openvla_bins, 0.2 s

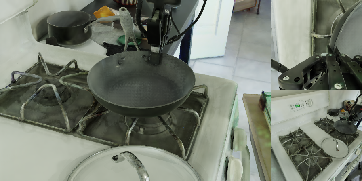R 44 -70 737, -12 97 21, -30 16 -94, 5. Camera 434, 0 -82 -57

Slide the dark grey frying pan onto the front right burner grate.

132 130 128 128 128 128 0
